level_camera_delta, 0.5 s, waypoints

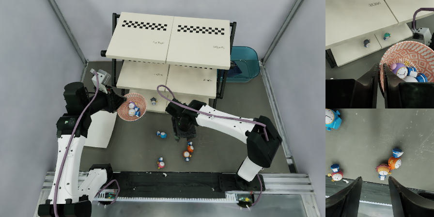R 67 858 324, -10 99 14, 99 8 15, 43. L -178 647 416, 64 32 70, 77 -26 -58, 7. Camera 958, -3 87 49, 100 3 0

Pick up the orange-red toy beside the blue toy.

R536528506484516489501 L480380500505462496493
